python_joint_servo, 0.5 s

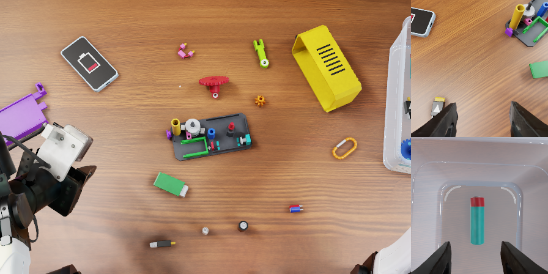R joints -25 117 89 -36 -7 -16, 451 -434 87, 44 -7 -90, -15 -99 0, 38. L joints 18 48 36 -49 30 44, 221 234 151, 55 -35 -76, -54 -84 -1, 40. Camera 19 35 906, 31 -2 -95, -1 -100 1
right.servo_j([-0.430, 2.048, 1.546, -0.622, -0.122, -0.274])
right.gripper.move(0.038)
left.servo_j([0.316, 0.846, 0.635, -0.858, 0.529, 0.769])
left.gripper.move(0.040)

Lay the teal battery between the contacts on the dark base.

right.servo_j([-0.423, 2.118, 1.562, -0.565, -0.116, -0.280])
right.gripper.move(0.037)
left.servo_j([0.316, 0.848, 0.634, -0.854, 0.529, 0.769])
